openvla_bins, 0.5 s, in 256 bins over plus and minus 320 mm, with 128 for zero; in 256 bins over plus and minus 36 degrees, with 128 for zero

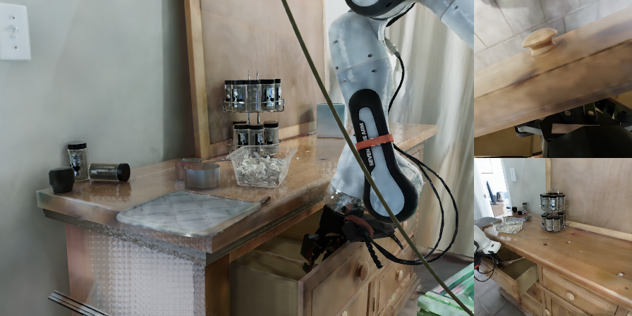R 190 259 1083, -27 89 36, -80 0 -60, 55. Camera 547, 0 -98 -19

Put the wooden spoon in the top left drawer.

128 128 128 128 128 128 224
